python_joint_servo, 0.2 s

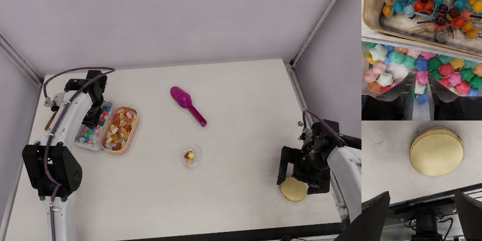R joints -20 87 59 -64 1 2, 198 -378 76, -2 0 -100, -40 -92 0, 89. L joints -8 142 129 -74 -36 -87, 488 311 53, 7 57 -82, 99 -13 0, 17. Camera 71 -19 826, 46 -2 -89, -8 -100 -2
right.servo_j([-0.351, 1.512, 1.033, -1.113, 0.025, 0.042])
right.gripper.move(0.089)
left.servo_j([-0.139, 2.474, 2.259, -1.294, -0.626, -1.516])
left.gripper.move(0.017)

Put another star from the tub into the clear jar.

right.gripper.move(0.090)
left.servo_j([-0.140, 2.473, 2.249, -1.284, -0.622, -1.511])
left.gripper.move(0.016)
